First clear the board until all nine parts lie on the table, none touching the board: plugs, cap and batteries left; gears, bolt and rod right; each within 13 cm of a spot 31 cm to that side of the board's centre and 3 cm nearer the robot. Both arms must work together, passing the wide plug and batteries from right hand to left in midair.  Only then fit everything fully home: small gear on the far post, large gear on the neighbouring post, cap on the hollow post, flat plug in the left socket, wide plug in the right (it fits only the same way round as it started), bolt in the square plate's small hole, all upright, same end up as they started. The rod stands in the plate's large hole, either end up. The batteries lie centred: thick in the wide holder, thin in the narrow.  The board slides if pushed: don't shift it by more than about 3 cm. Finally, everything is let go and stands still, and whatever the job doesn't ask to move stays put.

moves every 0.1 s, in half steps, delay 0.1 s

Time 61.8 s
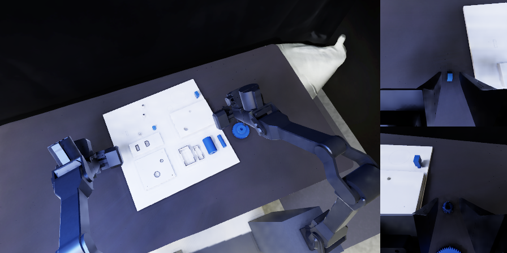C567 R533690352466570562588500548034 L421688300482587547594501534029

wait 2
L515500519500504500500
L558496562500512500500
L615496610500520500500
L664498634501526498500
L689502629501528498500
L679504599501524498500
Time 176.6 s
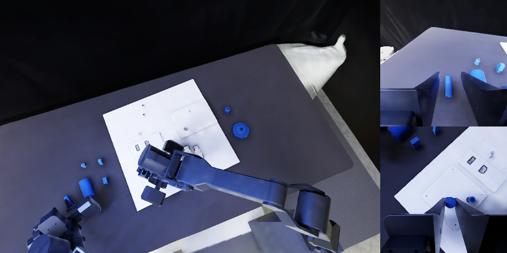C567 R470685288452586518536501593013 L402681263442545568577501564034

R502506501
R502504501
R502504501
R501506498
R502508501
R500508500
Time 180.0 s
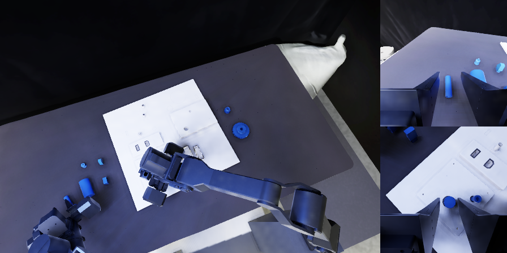C567 R470690288452586518536501593028 L402681263442545568577501564034

R500496500
hold
R500490500
R500476500
R498470499
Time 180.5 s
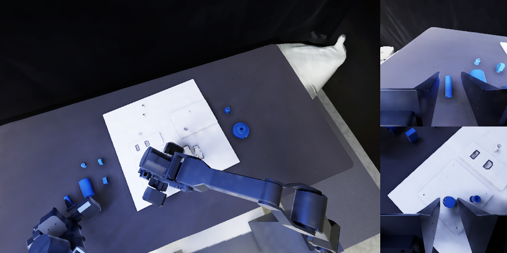C567 R470688288452586518536501593027 L402681263442545568577501564034

R500478500
R500478500
R500474500
R499468502
R499476502
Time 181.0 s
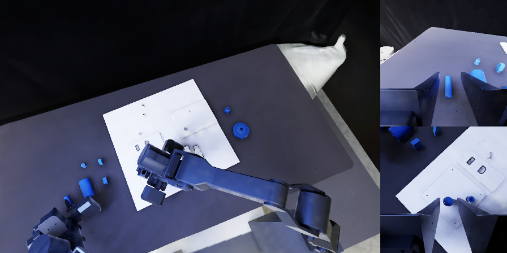C567 R470683288452586518536501593027 L402681263442545568577501564034

R500490500
hold
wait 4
R505498507502502501500
R517492529502508501500
R541482558500516500500
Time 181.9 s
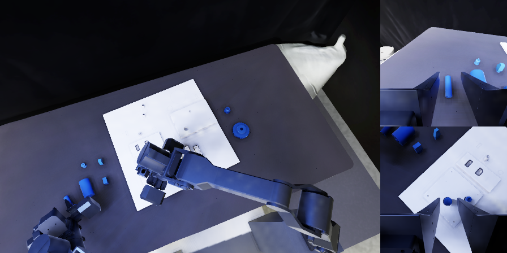C567 R471680289452586518537501593027 L402681263442545568577501564034

R564474583500522500500
R590468602502528501500
R613462614502534501500
R638458622501540503500
R663456618501544503500
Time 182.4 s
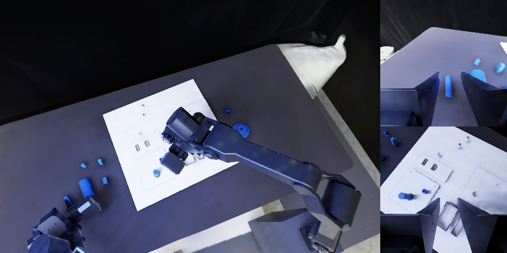C567 R492672312457585530558500582027 L402681263442545568577501564034

R683458608501548503500
R700458592502550501500
R710460572502552501500
R717464549502554501500
R717468525502554501500
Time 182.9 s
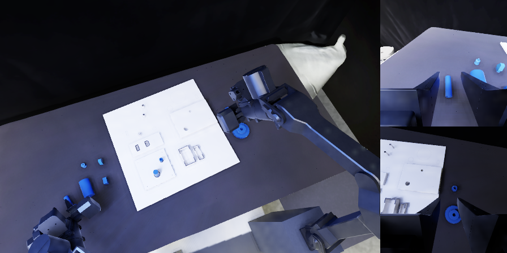C567 R545660337475584549589500545027 L402681263442545568577501564034

R710474499502554501500
R701480477502554501500
R685484460502552501500
R667488446502548501500
R645492437502546501500
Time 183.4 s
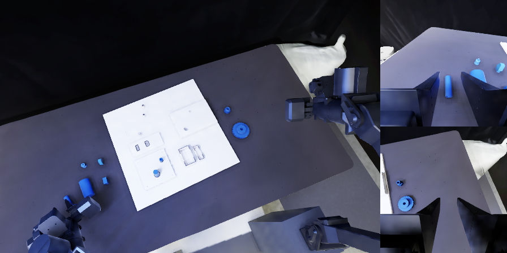C567 R590655333497582556600500505027 L402681263442545568577501564034

R625496432503542499500
R600498433501536498500
R579500439500532500500
R561500448500526500500
R542502460502518501500
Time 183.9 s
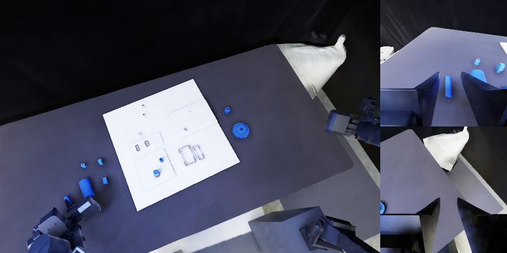C567 R618654317517582555596500471027 L402681263442545568577501564034

R522502478503510499500
R509502491
hold
hold
hold
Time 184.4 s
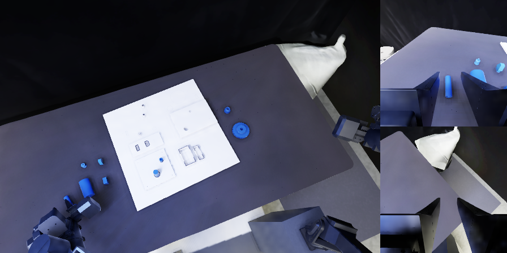C567 R621654314519581555594501466027 L402681263442545568577501564034

hold
L500500500499500497500
L496506503496500496500
L490508506492500494500
L487514509487500489500
L486520511486498484500
L485524513482498482500
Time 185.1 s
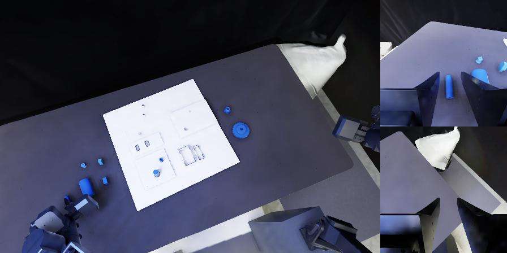C567 R621654314519581555594501466027 L401683264445552566577500564034

L487524513478498480500
L488526510478498478500
L492524507476498477500
L496520504475500479500
L501518503473500478500
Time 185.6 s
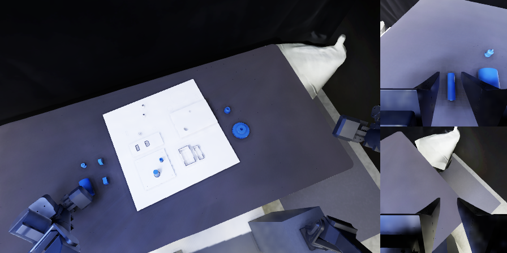C567 R621654314519581555594501466027 L398689267457574551576499565034

L503514499473500478500
L505508498474500480500
L509506495476502481500
L511506496478502482500
L509502495480502486500
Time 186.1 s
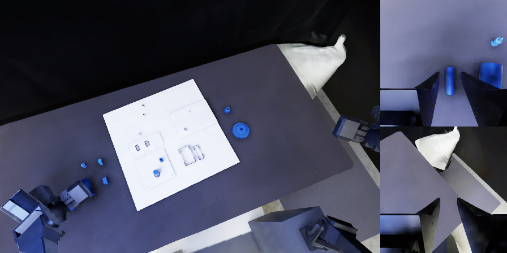C567 R621654314519581555594501466027 L399691267470589535576500565034

L508500493483502489500
L509500495488502492500
L506498496494500495500
hold
hold
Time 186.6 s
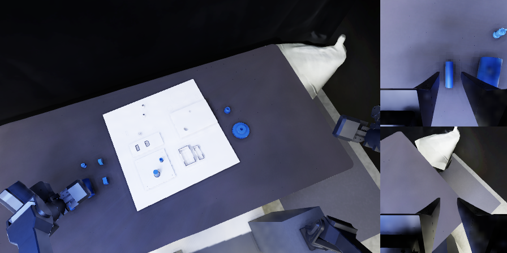C567 R621654314519581555594501466027 L401691265477594526577501564034

hold
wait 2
L500512500
L500524500
L500522500
L500518500
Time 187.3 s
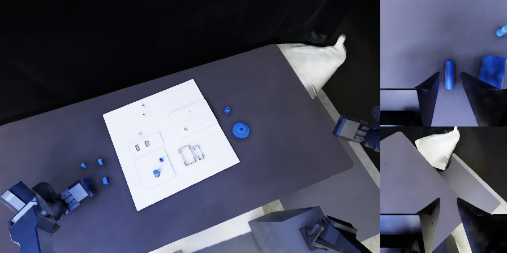C567 R621654314519581555594501466027 L401694265477594526577501564034

L500516500
L501514498
L501504498
L502500501500500500495
L500500500498500499495
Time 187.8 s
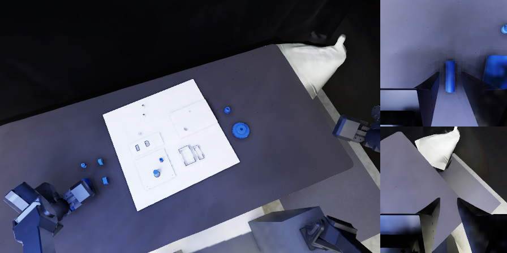C567 R621654314519581555594501466027 L401696265477594526577501564031

L500500500500500500492
L500500500500500500492
L501502498500500500495
L500500500500500500493
L500498500500500500492
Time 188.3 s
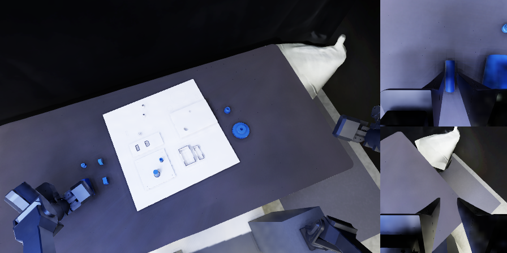C567 R621654314519581555594501466027 L401696265477594525577501564014

L500500500500500500494
L500500500500500500495
L500500500500500500495
hold
hold
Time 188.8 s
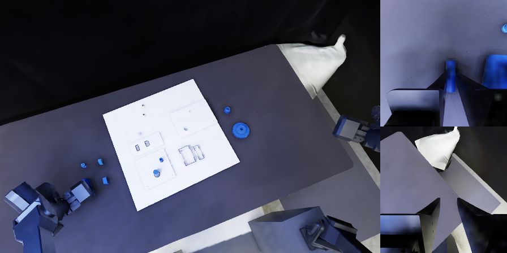C567 R621654314519581555594501466027 L401696265477594525577501564011

hold
L500488500500500500506
L500476500
L500470500
L500482500
L503482499
L503476499
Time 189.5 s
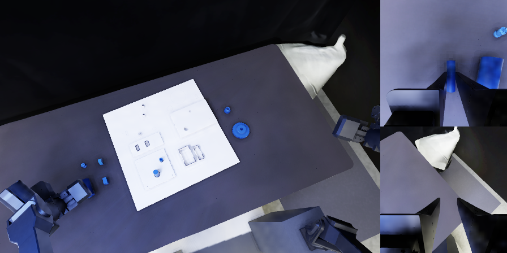C567 R621654314519581555594501466027 L401691265477594525577501564011

L500470500
L500482500
L500482500
L502476501
L502470501
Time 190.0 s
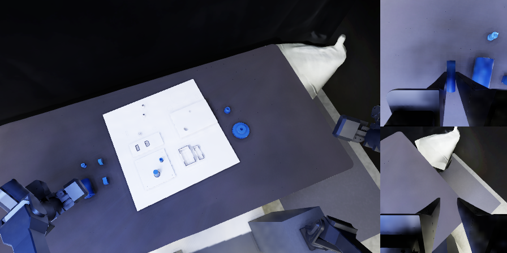C567 R621654314519581555594501466027 L401685265477594525577501564011

L500482500
L501494498
hold
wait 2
L504502506
L518502522499502497500
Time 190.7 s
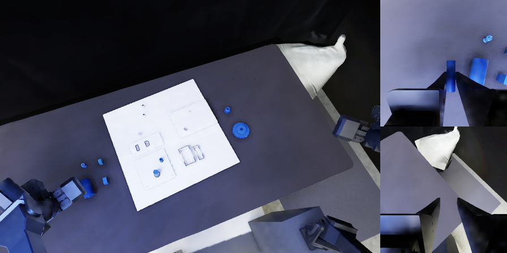C567 R621654314519581555594501466027 L401682266477594525577501564011

L535502546
L556504568499506497500
L578506585499508497500
L598506595499508497500
L620504601497508496500
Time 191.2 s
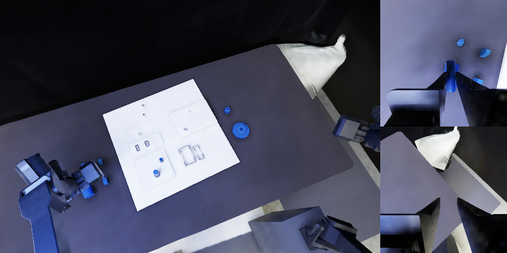C567 R621654314519581555594501466027 L414683280480595526580501560011

L638504599497508496500
L654504594498510499500
L667506582500510500500
L678506572502510501500
L683506554503510499500
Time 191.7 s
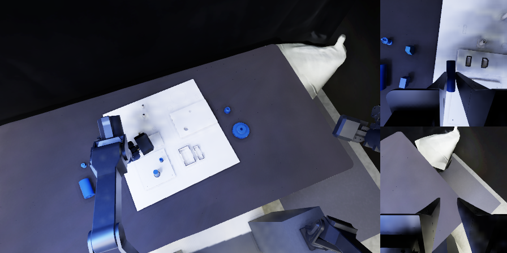C567 R621654314519581555594501466027 L451684303482595525585502553011

L680504537503510499500
L670502521503510499500
L657504508502508501500
L638504497504508502500
L611502492504506500500
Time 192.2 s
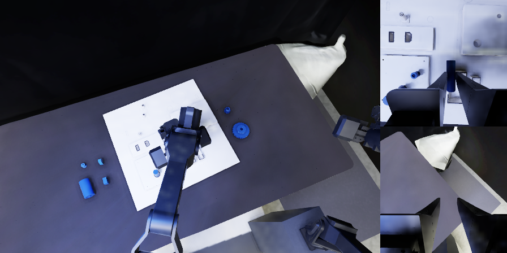C567 R621654314519581555594501466027 L496685309483594529589502545011

L582502491
L547502494
L520500496
hold
hold
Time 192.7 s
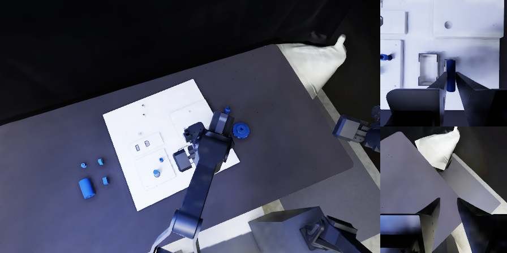C567 R621654314519581555594501466027 L507686307484594531590501544011

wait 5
L499506502
L496512503502502501500
L496516498
L498512499
L498508499
L500510500
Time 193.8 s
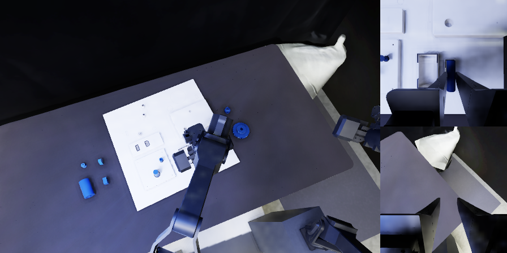C567 R621654314519581555594501466027 L507688307484594532590501543011

L498512499
L498510499
L500512500
L501506498
hold
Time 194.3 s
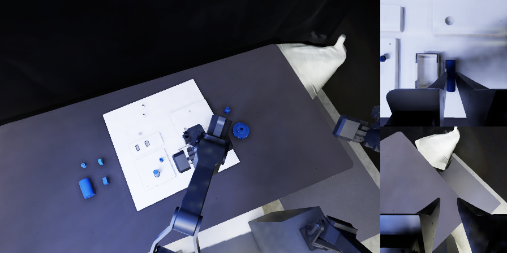C567 R621654314519581555594501466027 L507690308484593532590501543011

L499504497
L500504500
L502506501
L500508500
L500508500
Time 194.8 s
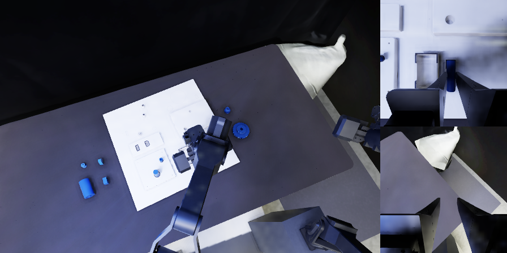C567 R621654314519581555594501466027 L507691308484593532590501543011

L498508499
L500508500
L501510498
L501510498
L500510500
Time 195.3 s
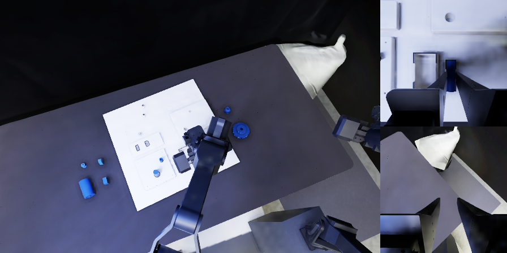C567 R621654314519581555594501466027 L507693308484593532590501543011

L500506500
L500504500
hold
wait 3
L499502497499500502514
L500500500499500502510
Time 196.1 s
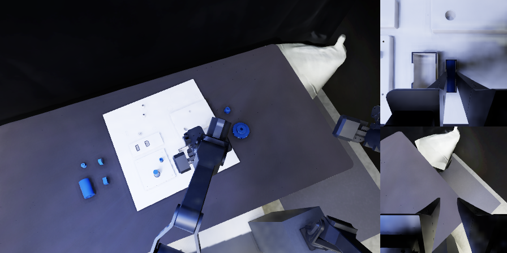C567 R621654314519581555594501466027 L507694308484593532590501543014

L501502498500502500505
hold
hold
hold
hold
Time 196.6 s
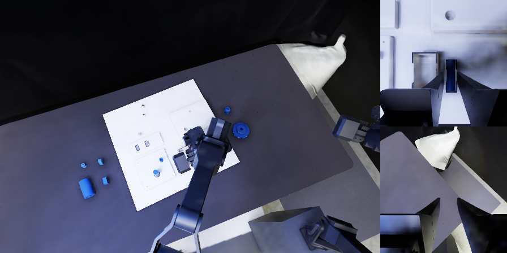C567 R621654314519581555594501466027 L507694308484593532590501543021

hold
L500488500
L498474499
L500472500
L500472500500500500531
L500472500499500502531
L500474500500500500518
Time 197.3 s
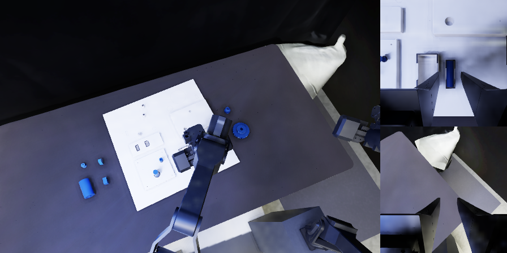C567 R621654314519581555594501466027 L507688307483594531590502543054

L502484501
L499494502
hold
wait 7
L490500502
L464500505497498501500
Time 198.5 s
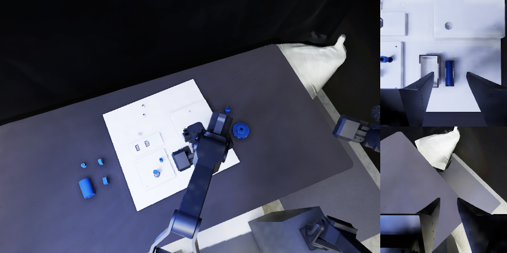C567 R621654314519581555594501466027 L506686308484594531590501543052

L425500508
L388498505497498501500
L358502499496496500500
L339502487494496499500
L324500473
